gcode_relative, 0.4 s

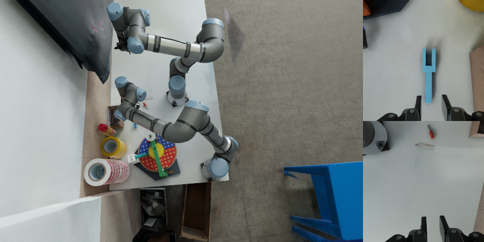R 195 -546 390, 0 1 -100, 98 -19 0, 20. L 359 -294 98, 12 28 -95, 93 -36 1, 29. Camera 219 244 1429, -11 -24 -96, -91 42 0

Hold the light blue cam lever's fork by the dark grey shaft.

T1 G91 G1 X0.0 Y0.0 Z0.0 A0.0 B0.0 C0.0 S20.3
T2 G91 G1 X-1.4 Y-2.7 Z-2.2 A-0.2 B-0.1 C-0.6 S29.1
